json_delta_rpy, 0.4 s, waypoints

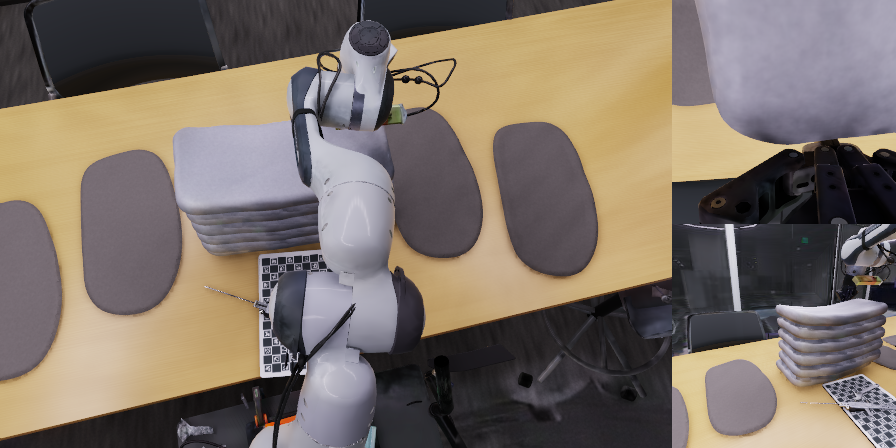R 754 -111 285, 31 2 -95, -5 100 0, 0. Camera -5 -5 1299, 42 -5 -91, -7 -100 2

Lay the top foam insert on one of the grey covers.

{"arm": {"position": {"x": -61.9, "y": -12.4, "z": 4.5}, "rotation": {"roll": -0.3, "pitch": -1.2, "yaw": -7.8}}}
